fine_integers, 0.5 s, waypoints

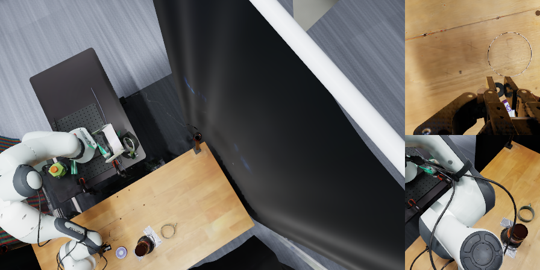R 552 -65 91, -17 6 -98, 17 99 3, 18. Camera 535 555 1539, -19 10 -98, 46 89 0
55205,-6535,9142,-2465,-29530,-725,1779

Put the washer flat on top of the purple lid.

61144,-4477,5739,-2392,-29320,-263,0
